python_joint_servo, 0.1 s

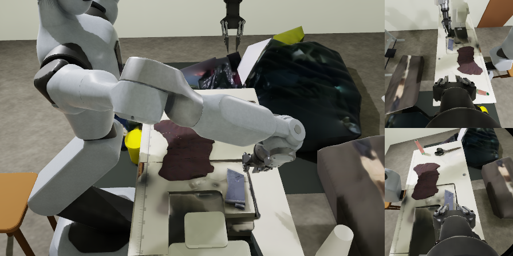R joints -123 -49 62 75 66 -5 -66, 510 -239 112, -8 44 -89, 99 -8 -13, 24. L joints 99 47 -60 -82 -66 8 72, 503 216 297, -1 -44 -90, -100 3 0, 30. Camera 305 -954 894, 3 77 -64, 100 -4 0
right.servo_j([-2.146, -0.848, 1.080, 1.309, 1.158, -0.090, -1.157])
right.gripper.move(0.024)
left.servo_j([1.728, 0.825, -1.048, -1.424, -1.153, 0.138, 1.262])
left.gripper.move(0.030)

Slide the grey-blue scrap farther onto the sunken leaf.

finish()
